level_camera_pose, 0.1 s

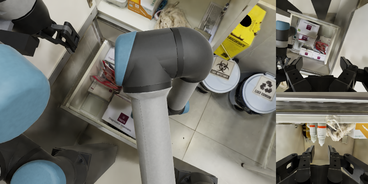R 125 700 342, 39 -3 92, -92 1 39, 31. L -194 417 211, 0 100 1, -98 0 18, 79. Camera 758, 0 97 23, 100 0 0
R531675336539497592408501539031 L451604303500600501402500518079

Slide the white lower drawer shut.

R531674335539496592408501539030 L451604303500600501402500518080
